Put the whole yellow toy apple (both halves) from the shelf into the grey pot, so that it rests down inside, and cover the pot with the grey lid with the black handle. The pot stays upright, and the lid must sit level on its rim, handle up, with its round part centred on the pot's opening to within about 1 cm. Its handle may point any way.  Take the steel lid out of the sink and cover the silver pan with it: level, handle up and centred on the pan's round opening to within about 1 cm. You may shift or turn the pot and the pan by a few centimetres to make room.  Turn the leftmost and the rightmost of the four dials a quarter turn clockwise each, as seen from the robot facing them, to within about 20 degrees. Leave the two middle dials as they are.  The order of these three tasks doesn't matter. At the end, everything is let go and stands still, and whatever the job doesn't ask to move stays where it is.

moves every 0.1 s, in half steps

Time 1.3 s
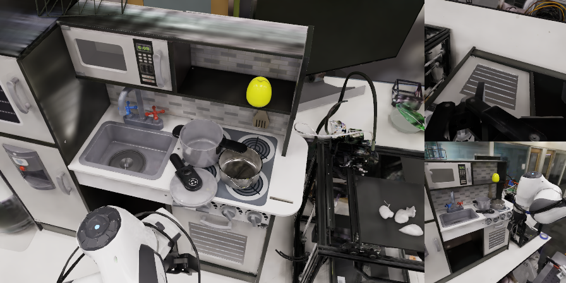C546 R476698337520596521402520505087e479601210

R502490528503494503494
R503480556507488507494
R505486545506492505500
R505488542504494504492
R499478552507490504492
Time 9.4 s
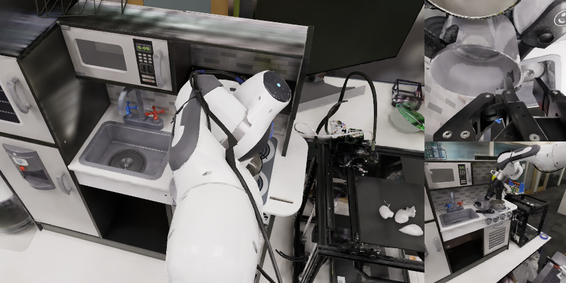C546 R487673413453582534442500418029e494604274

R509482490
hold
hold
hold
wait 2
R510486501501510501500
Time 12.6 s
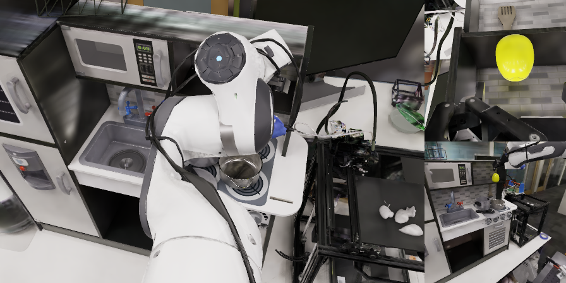C546 R524625415526567570406500534088e490597255

hold
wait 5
R507516517
R512534535
R514544545
R512536538
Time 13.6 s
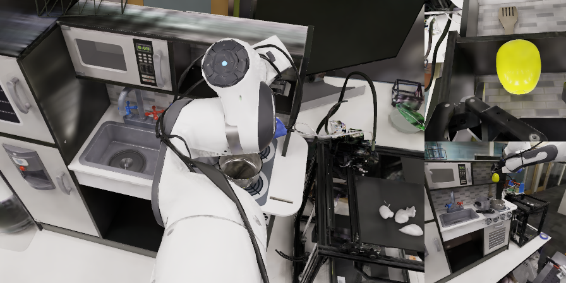C546 R526632422526567569406500535088e492599261

R507514517
R505510515
R505514518
R507514517
R505506512501500499460
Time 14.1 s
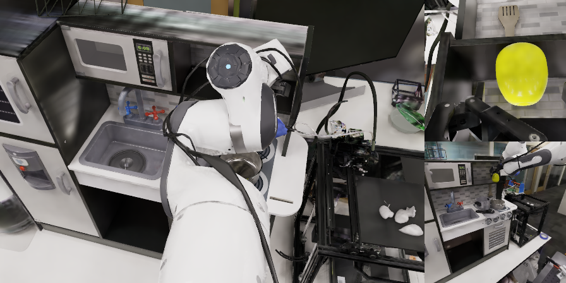C546 R528636426526567570406500535086e493600265

R505502507500500500460
R500504506500500500460
R500504503500500500460
R500500500500500500460
R499500499500500500460
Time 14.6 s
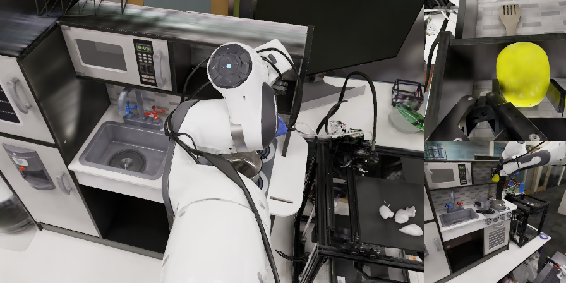C546 R528637427526567569406500535057e494601266

R499498499500500500460
R499498499500500500460
R501484499
R501472499
R499478499
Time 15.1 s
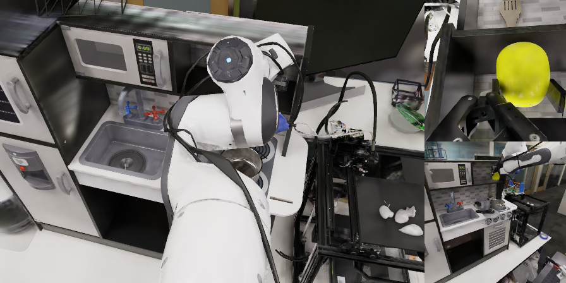C546 R529633427527567569406501535057e494600266

R496496499
R499506501
hold
hold
hold
hold
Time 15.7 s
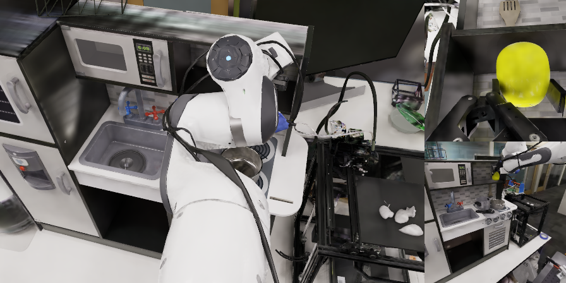C546 R528633427526567569406501535057e494600266

R484500475
R469498448
R472498453
R471504458
R468516461497500500490
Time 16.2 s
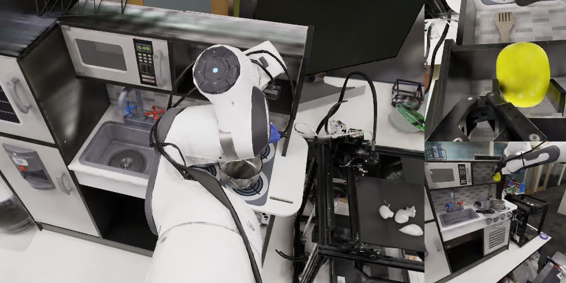C546 R523633419526567569406500535057e491598258

R453516445496498502490
R451526462492498503490
R454548491486496504490
R454560513485496505490
R474532509492498503490
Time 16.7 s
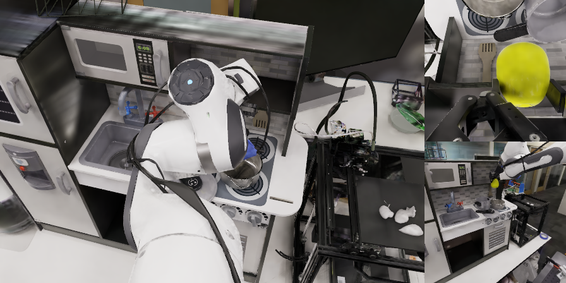C546 R510644413521574563405501531057e489597254

R475526501492498503490
R463542505486496504490
R450558511483494507490
R472532513492498503490
R478530510493498502490
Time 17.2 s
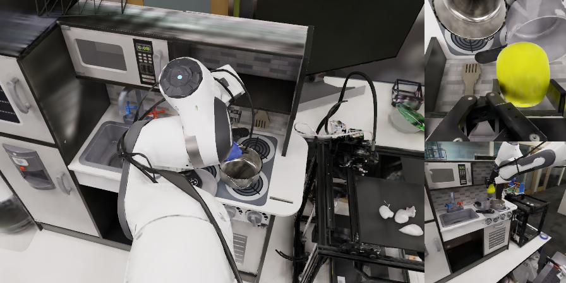C546 R501654415517581556404500528057e489598260

R468540512487498502490
R454558521485496505490
R476532518492498503490
R490522526
R488528540
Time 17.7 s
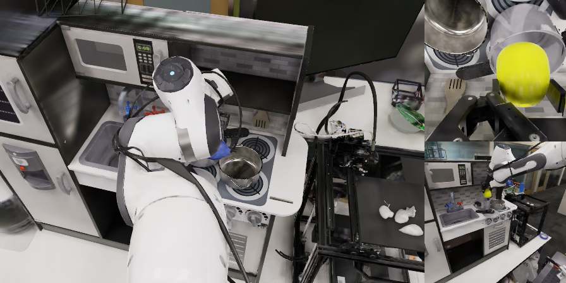C546 R495662419514585551404500526057e489601267

R484546558497500500490
R490554547
R500546527
R500530508
R499530504
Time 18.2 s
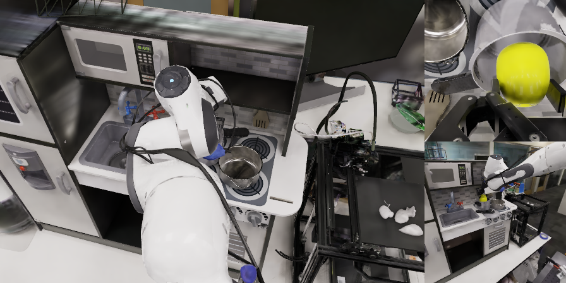C546 R492676429513586550403500526057e490606279

R501530501
R501532501
R501520501
R501514501
R500512500
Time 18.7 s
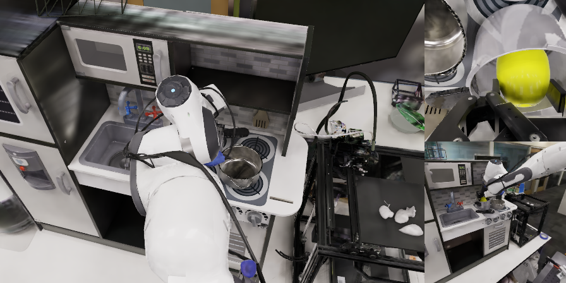C546 R492682429513586550403500526057e490607280

R501516501
R501516501
R500514500
R500514500
R500508500
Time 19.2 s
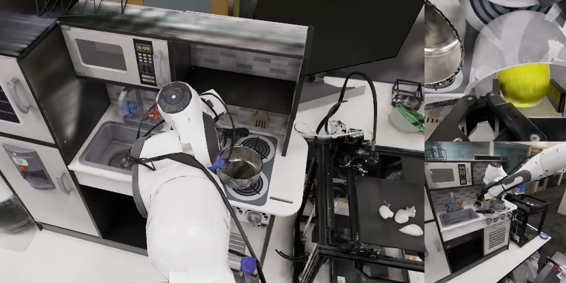C546 R493686430513586550403500526057e490608281

R501504501501500499514
R500500500501500499514
R501502499500500500514
R501502499500502500507
hold
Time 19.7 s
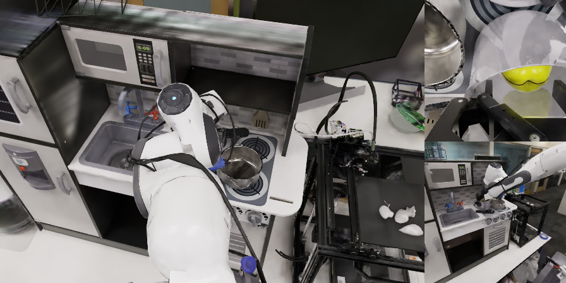C546 R493686430513586550404500526071e490608282

hold
hold
hold
hold
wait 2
R496476486
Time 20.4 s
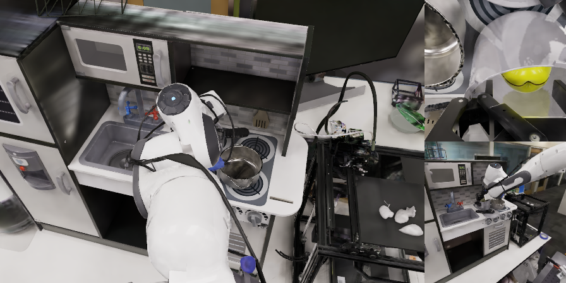C546 R493685430514585550404500527070e490607280

R493452472
R487430454500496500500
R486428447500494500500
R491458447506482502500
R494482449510472504500
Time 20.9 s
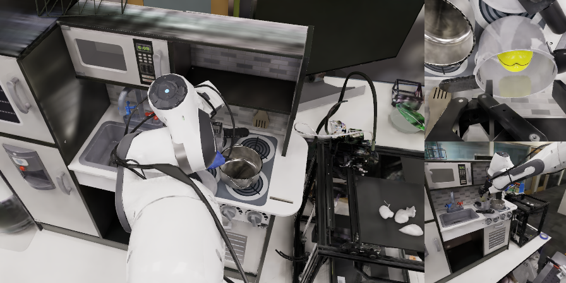C546 R490670420511584552402501520070e489601268

R500502455514468505500
R499502456514468502500
R493506456513466503500
R496512456514466505500
R499518459514468505500
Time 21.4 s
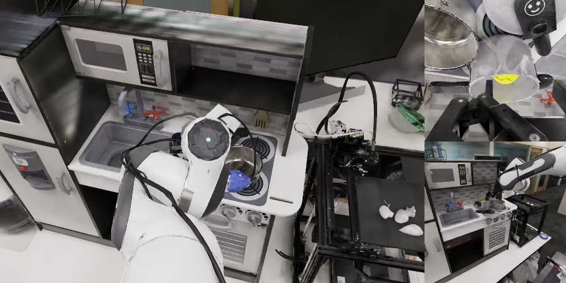C546 R490672408492577563401497490070e487597255

R496522462514470502500
R496514475509480502500
R496518475510480504496
R496524472511474502500
R498524472510480504500
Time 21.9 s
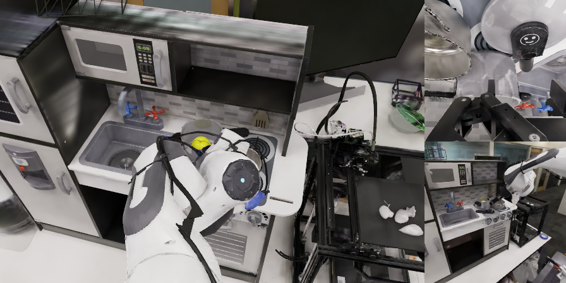C546 R489678400475571566406498467066e487596250

R500516479509486502500
R493514483507486501500
R498518482507486501500
R501512487504488501500
R497504492504492501500
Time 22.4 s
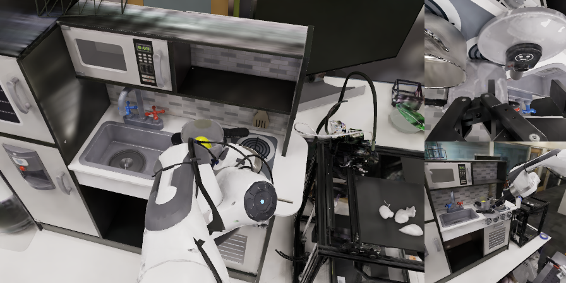C546 R489682395466567566410499455066e488596248

R497506492504494501500
R498508490504492501500
R499510489504492501500
R500508492504492501500
R497504495504494501500
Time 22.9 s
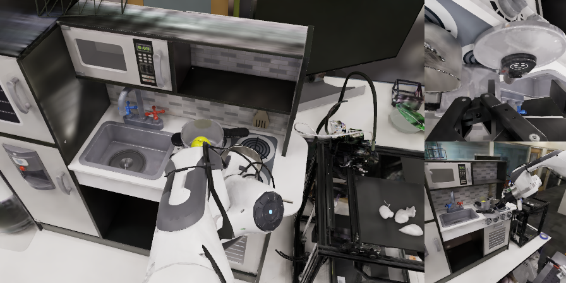C546 R489685392462565566414500450066e488596247

hold
hold
hold
hold
hold
hold
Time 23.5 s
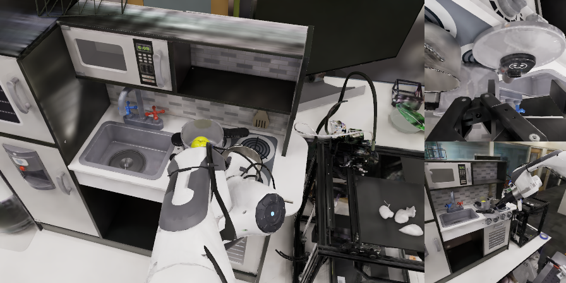C546 R489685392461564566414500449066e488596248

hold
R492514515500502500500
R482528529500504500500
R480538538
R481534537499504499500
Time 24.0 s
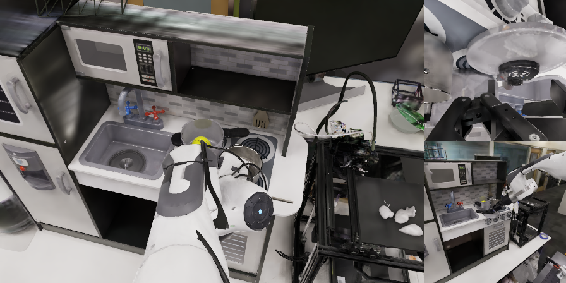C546 R485690397462564567413500451066e488597254

R489522528
R490520523
R493516517500500500460
R497510516501500499460
R499504507501500499460
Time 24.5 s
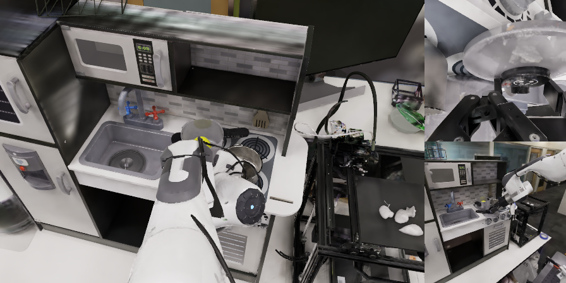C546 R483694402463564567413500451051e488598260

R500504503500502500460
R500502500500500500460
R500502500500500500460
R498486493500500500460
R496470486
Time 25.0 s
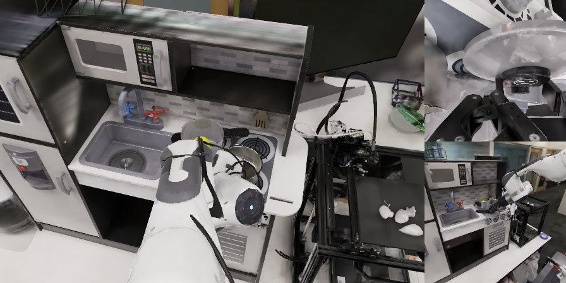C546 R483693402463564567413500451050e488598260

R495460479
R493466481
R498486490
hold
hold
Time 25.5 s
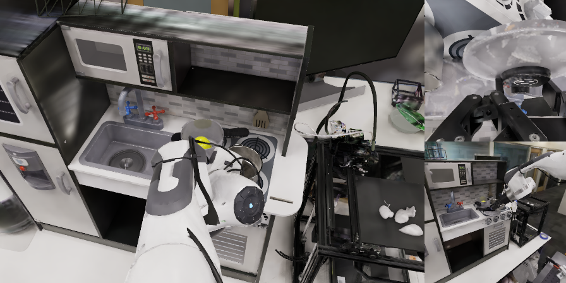C546 R482687399463564568413500451050e487597254

hold
R495478482
R489454464499502499490
R486418455500508500490
R488404460500512500490
R502436510499512499490
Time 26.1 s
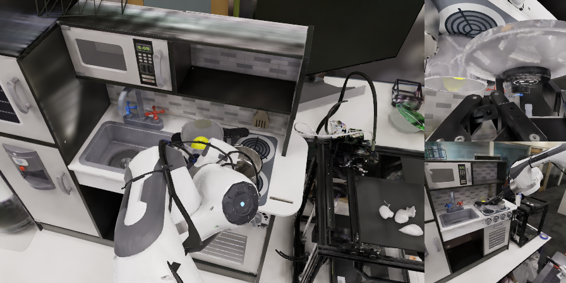C546 R479670392466563570410500457050e486595240

R514474550499512499490
R523494577499512499490
R517496574500510500490
R514492566500508500490
R517502568500508500490
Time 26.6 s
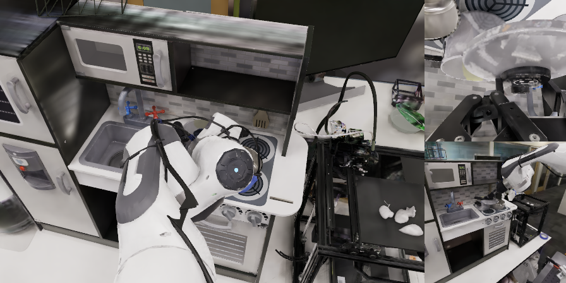C546 R484668408473564572406500465050e487597253

R511504548
R510500546501504499490
R513498554501506499490
R518504573500510500490
R511508550500506500490
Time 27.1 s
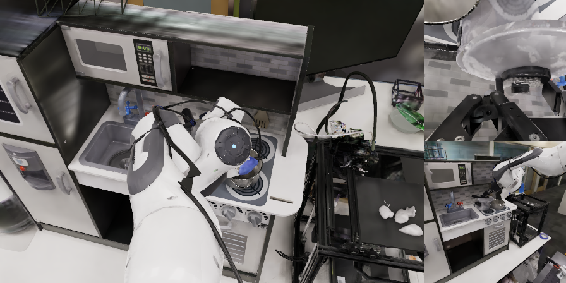C546 R488670423477564573404500470050e488600266

R508500536500504500490
R508492534500504500490
R509500541
R508506536500504500490
R504500525
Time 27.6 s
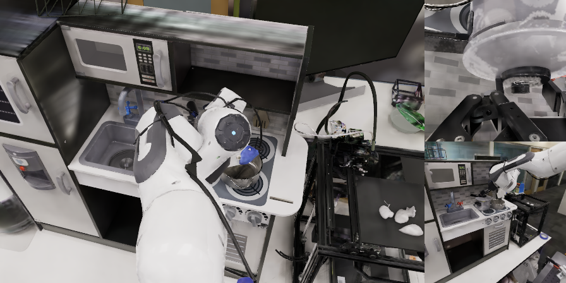C546 R490670431479565574404500473050e489603273

R501496514
R502506507
R500512503
R500514503
R500512503
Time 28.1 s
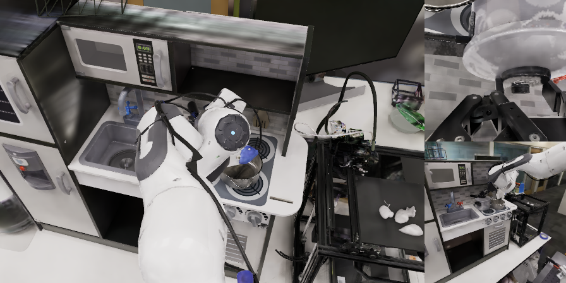C546 R490672433480565574404500474050e489604276

R500510503
R500508503
R499502501501502499515
R499502501501502499515
R499502501500502500515
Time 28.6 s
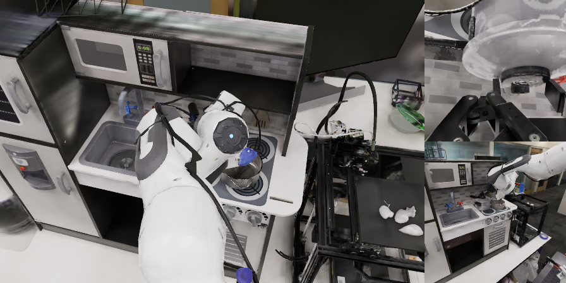C546 R490674433481564574403500475060e489605276

R500500500500500500508
hold
hold
hold
hold
R503480479
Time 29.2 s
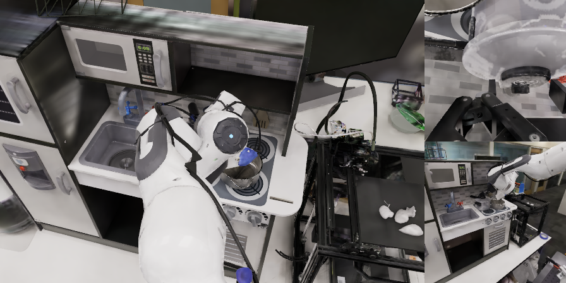C546 R490674433481564574403500474064e489605276

R506462457
R477462453490504499493
R446480468483506498493
R438494488484508497495
R446500497486508498493
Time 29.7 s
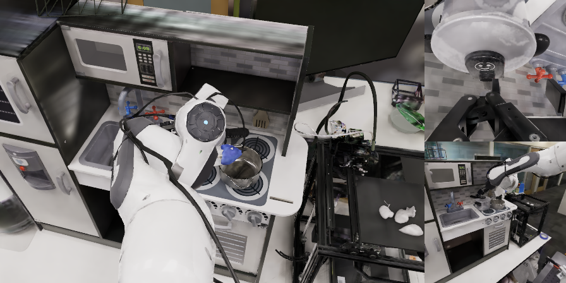C546 R480667425484571568402499478056e486601268

R449502497483508495493
R431502503481506497495
R430512507483506495494
R440520508483508495493
R440522508484508497494
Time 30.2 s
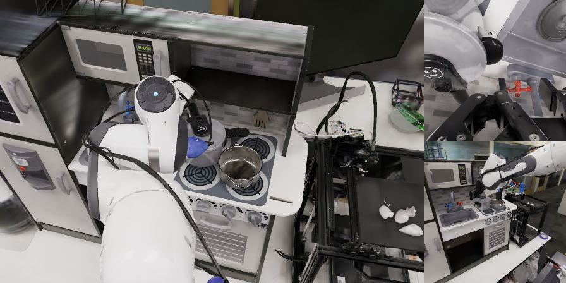C546 R465670425490581557401499484043e483603272

R439530505486506498495
R447538506486506498494
R449544506487506497495
R447544506487506497495
R451546504487506497495
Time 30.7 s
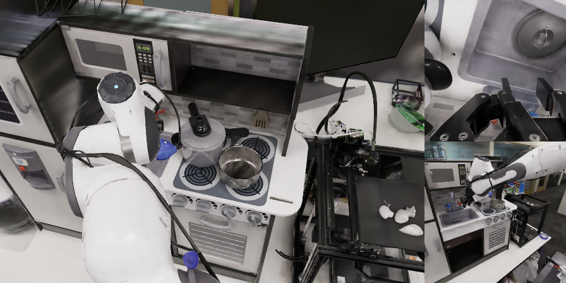C546 R449680425494588546401499489036e478607280

R452548506489506498500
R455544505489504498495
R461536505490504499495
R469526505493504499500
R475524504496502499500
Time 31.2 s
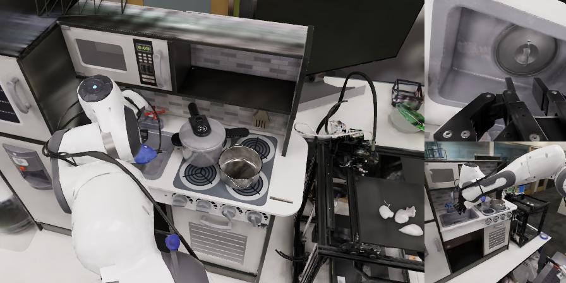C546 R438692426497593537400500493027e473614288

R480520501496502499500
R485514502
R487510502496500499500
R486510501
R486510504497502500500
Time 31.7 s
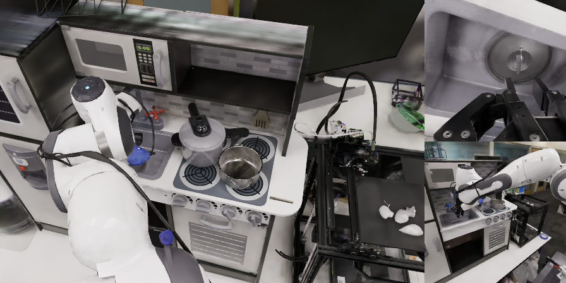C546 R435695426498594534400500494027e471616290

R487510502
R487512502499500499500
R487508502
R493504502
hold
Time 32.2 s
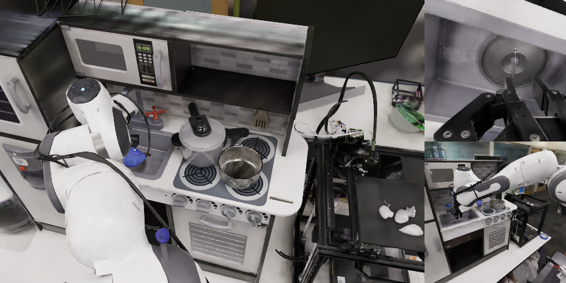C546 R432697426499594533400500495027e470618292

hold
hold
hold
R498524509497498500500
R498548517497496500500
R497562524500496500500
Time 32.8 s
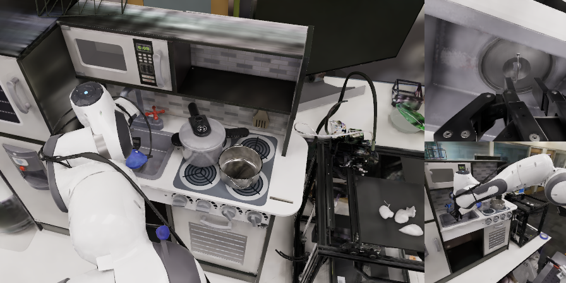C546 R433704428499595532400501493027e469621294

R496554523501496501500
R495536514
R498530514
R498522511501500501473
R498516509501500501473
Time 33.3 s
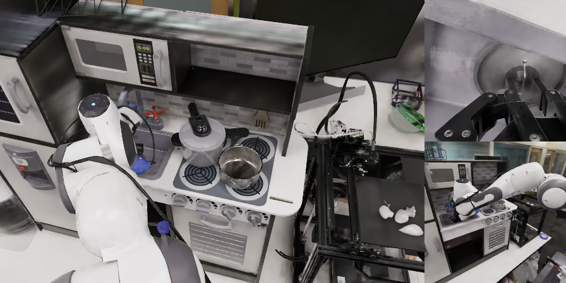C546 R432713431498595532400501492019e468626299

R497506503501500501476
R499504501500500500486
hold
hold
R499502501
R499500501
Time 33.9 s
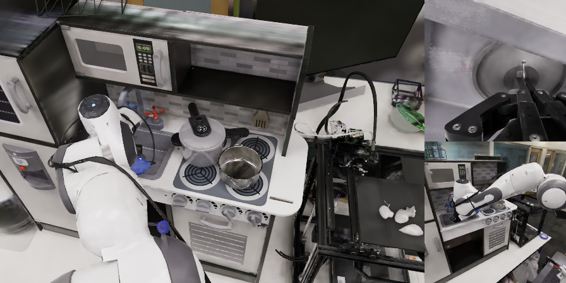C546 R432713432498594533400501492003e468626299

R502470507
R503440511
R503408508
R501400501
R499420499
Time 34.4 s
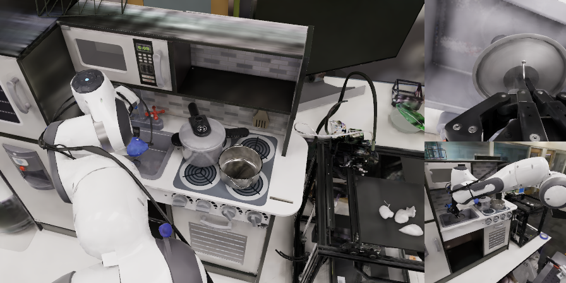C546 R432695434498594533400501492003e469624298

R500442500
R500478500
R500494500
hold
hold
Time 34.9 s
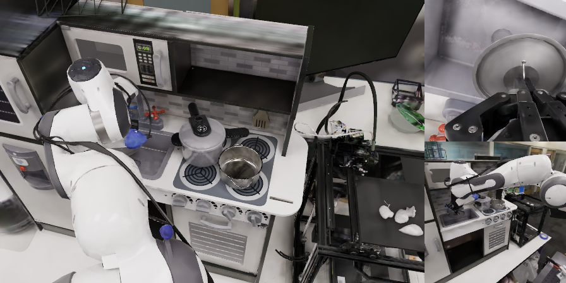C546 R433690434499595532400501492003e470623297

hold
hold
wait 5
R520486483
R541472469
R556462459
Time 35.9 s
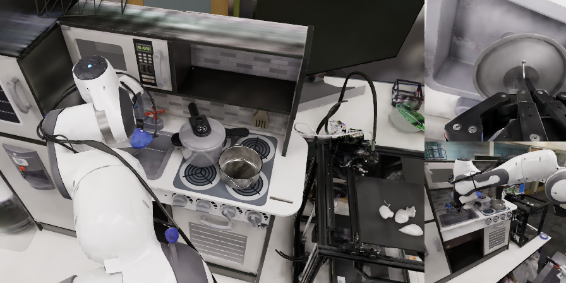C546 R438686430498595533400501492003e472619293

R552466460
R548474465
R549472466
R550468464
R549468463
